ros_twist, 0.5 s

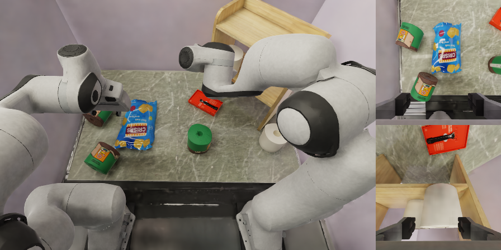R 589 -148 324, 58 -56 -60, 70 71 1, 59. L 326 303 315, -1 2 -100, -2 -100 -2, 78. Camera -102 18 952, 51 -3 -86, -1 -100 3

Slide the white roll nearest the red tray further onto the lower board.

right_twist: {linear: {x: 0.061, y: -0.038, z: -0.091}, angular: {x: -0.01, y: -0.01, z: 0.01}}
right_gripper: {position: 0.059}
left_twist: {linear: {x: 0.000, y: 0.000, z: 0.000}, angular: {x: 0.00, y: 0.00, z: 0.00}}
left_gripper: {position: 0.078}
